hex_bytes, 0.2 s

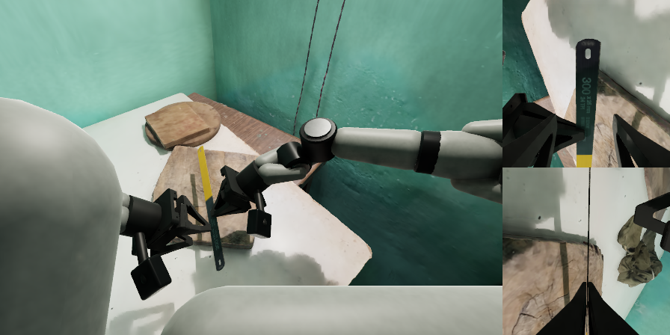R -72 432 290, -71 67 -20, -65 -74 -18, 2. L -98 403 223, 64 75 18, -72 66 -20, 47. Base. Camera 546, 0 72 69, 100 0 0

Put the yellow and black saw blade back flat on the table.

800800800800800800FFF7D87FB8287EE7DD809786800800800
